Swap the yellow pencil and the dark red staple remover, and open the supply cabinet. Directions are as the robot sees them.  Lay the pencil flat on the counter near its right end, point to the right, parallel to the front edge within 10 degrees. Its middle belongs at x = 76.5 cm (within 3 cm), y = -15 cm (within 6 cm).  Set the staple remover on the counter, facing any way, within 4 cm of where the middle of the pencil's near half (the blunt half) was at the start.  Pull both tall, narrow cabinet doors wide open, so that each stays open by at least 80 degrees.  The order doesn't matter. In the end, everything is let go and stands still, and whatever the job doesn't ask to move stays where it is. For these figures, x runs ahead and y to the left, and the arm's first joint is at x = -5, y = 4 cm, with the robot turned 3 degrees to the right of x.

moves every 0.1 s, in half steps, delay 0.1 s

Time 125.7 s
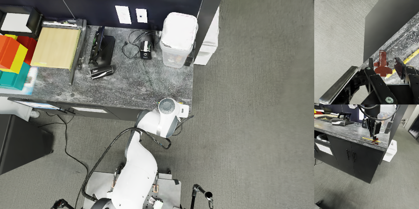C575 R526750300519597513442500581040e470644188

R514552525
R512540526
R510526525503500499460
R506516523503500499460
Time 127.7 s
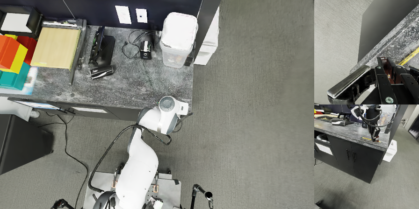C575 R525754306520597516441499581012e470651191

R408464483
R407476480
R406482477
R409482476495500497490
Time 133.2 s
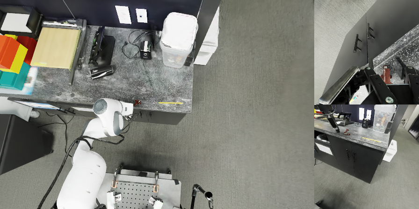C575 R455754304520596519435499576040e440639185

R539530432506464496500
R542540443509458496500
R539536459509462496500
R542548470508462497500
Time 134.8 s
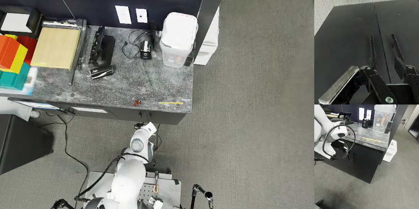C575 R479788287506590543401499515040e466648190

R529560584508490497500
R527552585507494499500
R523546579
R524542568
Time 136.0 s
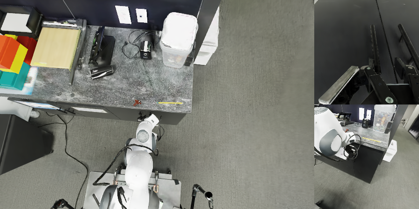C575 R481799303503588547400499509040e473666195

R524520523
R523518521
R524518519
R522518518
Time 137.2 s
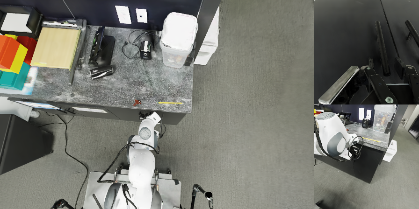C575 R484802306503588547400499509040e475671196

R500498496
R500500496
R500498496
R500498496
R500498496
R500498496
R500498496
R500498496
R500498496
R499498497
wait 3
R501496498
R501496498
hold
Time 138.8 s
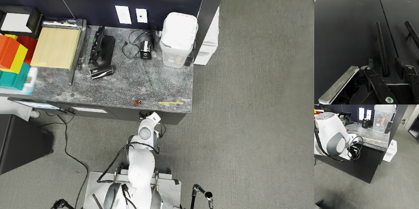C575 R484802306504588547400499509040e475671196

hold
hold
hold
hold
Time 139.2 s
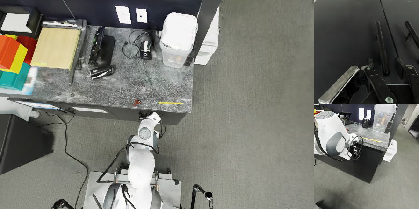C575 R484801306504588547400499509040e474671196

hold
R500502500500502500460
R500502500500502500460
R500502500500500500463
R499500502500500500473
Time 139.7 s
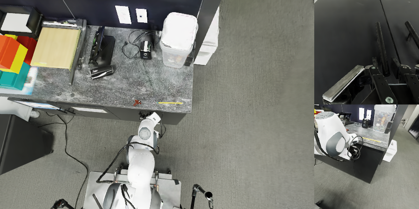C575 R484802306504588547400500509022e474671196

R500500500500500500483
R500500500500500500487
R500500500500500500487
R500500500500500500487
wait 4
R503500472500498500490
R505500446500494500490
R510500418500490500490
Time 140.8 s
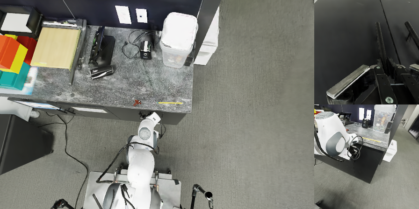C575 R484802305504588547400500509014e474670196

R516500394500486500490
R516500396497488501490
R524500391497488501490
R531500390497486501490
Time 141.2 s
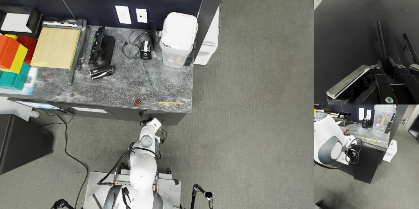C575 R485802295502588548400500503014e477665194

R529500403497488501490
R535500404499488502490
R542500404499486502490
R536498424502488501490
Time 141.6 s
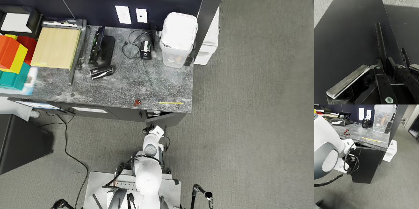C575 R489802281499588547400500497013e482660191

R533498434502490501490
R531498444502492501490
R521498463502494501527
R513498479502496501527
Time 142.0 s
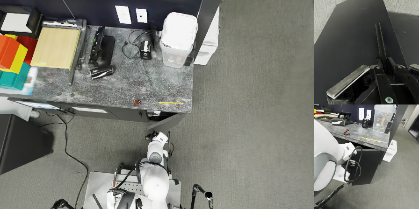C575 R493802272497589546400501493013e487658188

R505498491502498501526
R498494504504496502518
R494492508504496502508
R495492509504496502500
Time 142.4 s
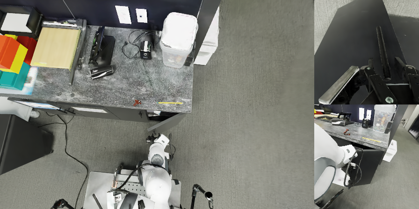C575 R495802269497589545400500494040e489657187

R495492509
R498494508
R499496506
R500498504
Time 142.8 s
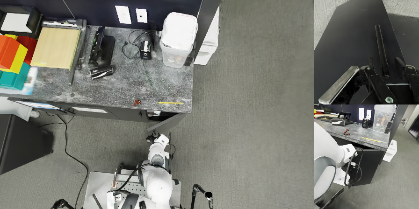C575 R494801269496589546400500492040e490657187

R500500504
hold
R499472488497506496500
R498444472493510492500
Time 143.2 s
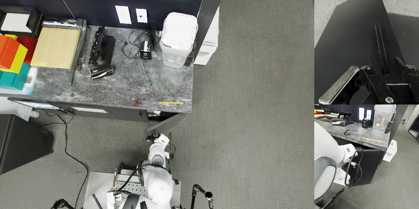C575 R494801269496588547400499492040e489656186

R463418457484518487500
R428400448477526484500
R402408450477528484500
R392420457476528486500
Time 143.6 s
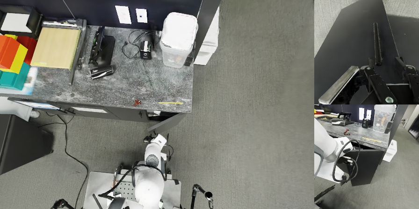C575 R490793267503590543400505497040e478647186

R401434457479528487500
R438456462484524492500
R455468486484524492500
R463476511483526489500
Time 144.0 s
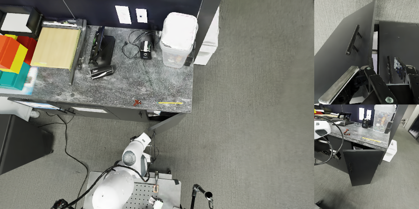C575 R473783264512593534401511505040e453635184

R456476534479528487500
R460480536485522490500
R460486556488520492500
R472496569489520490500
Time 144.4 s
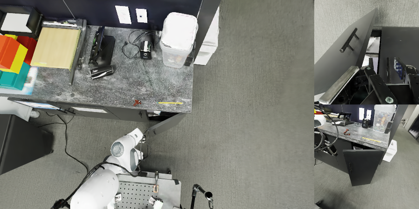C575 R466780267519595525402517512040e442634181

R479502586488522489500
R485510578489518490500
R494516587489518490500
R506520590489520490500
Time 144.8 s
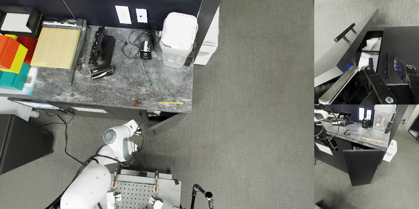C575 R463777276524595518404521518040e437637182

R517520600488520487500
R540520590491516491500
R561522574496512496500
R580524554496508498500
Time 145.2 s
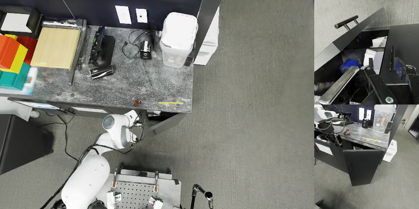C575 R466777288530595512406527523040e437644187

R567524536498506499500
R564520515
R559518498
R563514487
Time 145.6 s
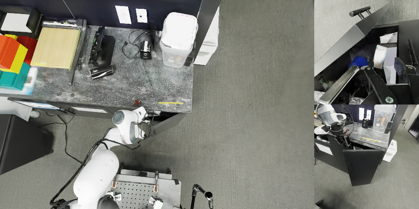C575 R480778292532594511408529525040e442649190

R546512489
R548512475
R548512462
R556510447
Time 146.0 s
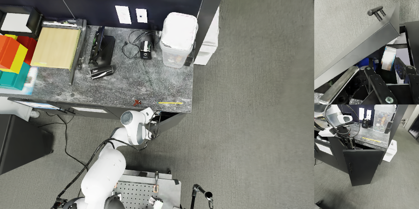C575 R490779289533594510408529525040e446649191

R541504454
R546500445
R553496439
R562496435
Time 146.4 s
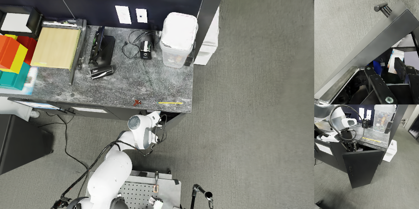C575 R499781284532594510408529525040e450647191

R549496444
R556496443
R559494445
R567494442
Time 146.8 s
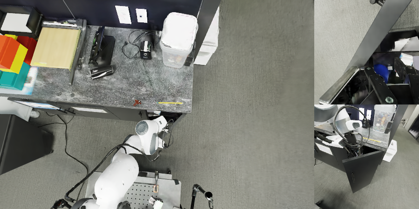C575 R509781277532594510408529525040e454645190

R550494454
R555494454
R560494456
R564496458
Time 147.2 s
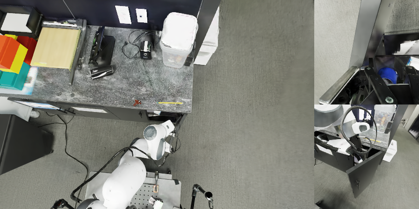C575 R519781271532594510408529525040e459643189

R571496457
R578496456
R568496463
R556496468
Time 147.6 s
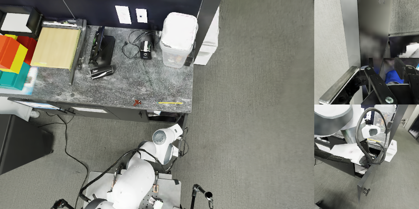C575 R530781265532594509408529525040e465642188

R502498487504498504500
R449500503507494508500
R432500510509494509500
R411502516509494509500
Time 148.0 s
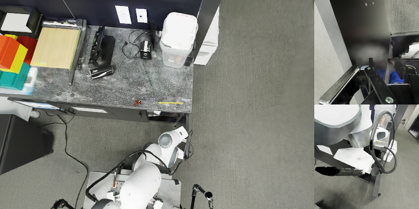C575 R534781264531594512407527525040e469642187

R409502517512494508500
R401502519513494509500
R420502511510498507500
R422504512512500508500
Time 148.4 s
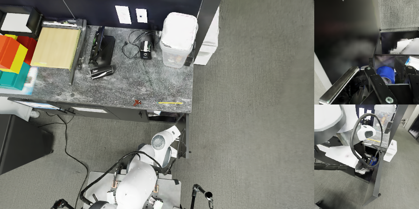C575 R521782268527595518405523520040e467641186

R419504518512500508500
R410506522512500511500
R427506517511502510500
R426508519512502508500
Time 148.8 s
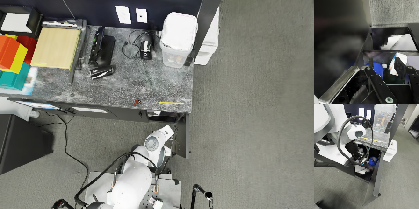C575 R510783271522595524403518518040e465641187

R424510522512500508500
R412514527513500509500
R431514521510502507500
R429520525510502507500
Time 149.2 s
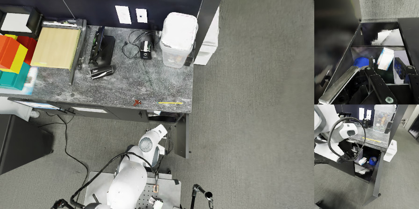C575 R499784275518594529402514515040e463641187

R429526529512502508500
R419530535513500509500
R438530529510502507500
R438530534510502507500
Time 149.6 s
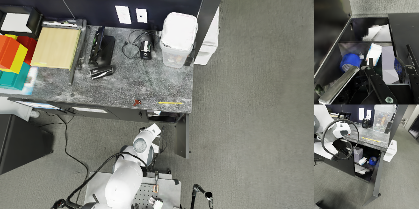C575 R487785279513593535401509513040e461642188

R434530543512502506500
R423532551514500507500
R438530543512502506500
R440538548512502508500
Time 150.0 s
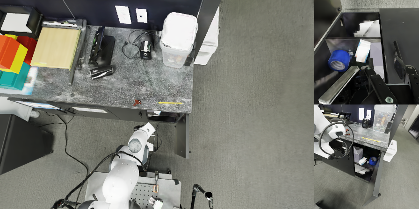C575 R477787283509591540401506510040e460645190

R443542559512502508500
R441546569513500509500
R455542558512502508500
R472548564509504505500
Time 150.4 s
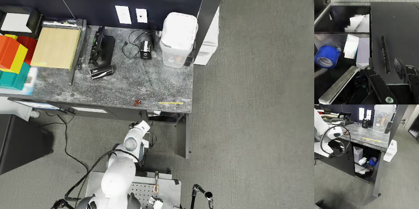C575 R468790290505590544400502507040e458651192

R488552568505506503500
R493552571504508502500
R493552566501508503500
R491548554499508502500
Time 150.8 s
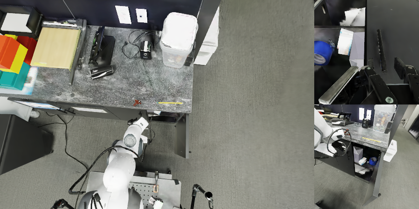C575 R465794297504588547400501506040e458658195

R493544546499506502500
R494540539499506502500
R495538531498506504500
R497536528496506503500
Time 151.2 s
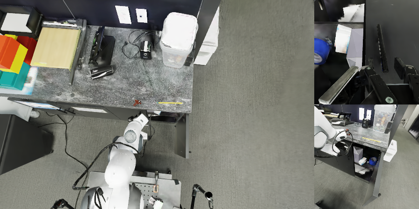C575 R465797303504588548400501506040e458664197

R496534525496506503500
R497532523496506503500
R497532523496508503500
R498530517496508503500
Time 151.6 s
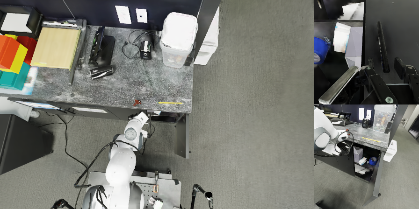C575 R465799306504588548400501506040e458667197

R498528513498506504500
R498526508496506503500
R498524504496506503500
R496522503496506503500
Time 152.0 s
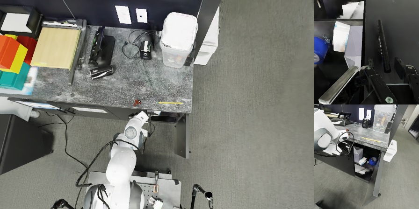C575 R465800308504588548400501506040e458669198

R496522503496506503500
R496518503499506502500
R495514502
R495508502
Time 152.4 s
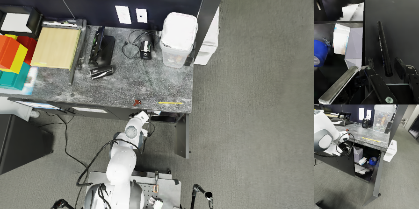C575 R465802308504588547400500509040e457671198

hold
R502496501
R506494501
R505496498
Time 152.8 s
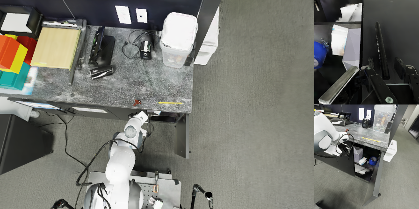C575 R464803308504588547400500509040e456672198

R504498497
R502498496
R499498497
R497498496
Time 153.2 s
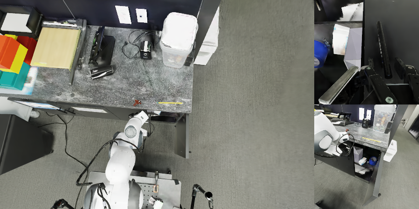C575 R465803309505588547400500510040e456672198

R497498496
R499498497
R500498496
R502498496
R502498496
R500498496
R500498496
R500498496
R499498497
hold
R501496498
R501496498
R500496500500500500460
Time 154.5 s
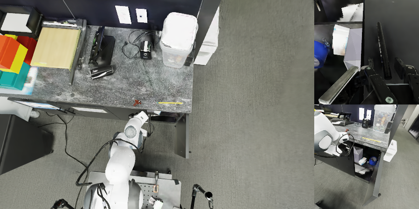C575 R465803308505588547400500510040e456672198

R500498500500500500460
R500498500500500500463
R500500500500500500473
R500500500500500500483
